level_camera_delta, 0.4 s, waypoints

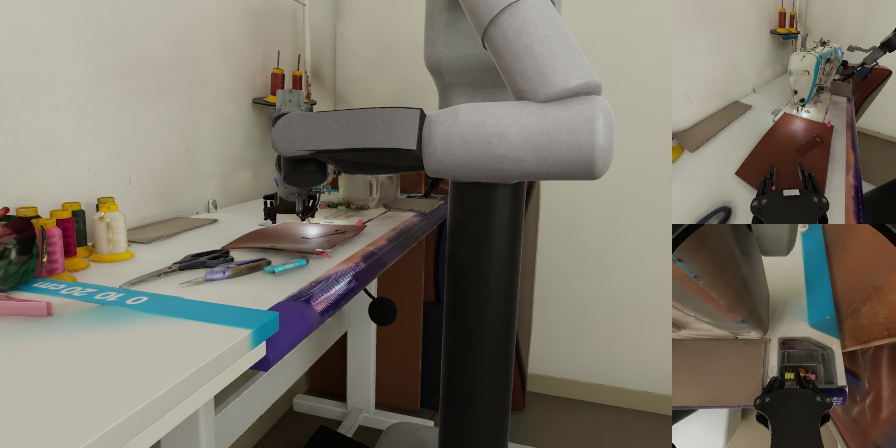R 268 210 1596, -51 83 22, 39 -1 92, 16. L -82 165 951, -13 50 86, 99 0 15, 43. Camera 224, 0 19 98, 100 0 0

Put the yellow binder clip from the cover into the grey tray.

R502458499500500500499 L500500500500500500501
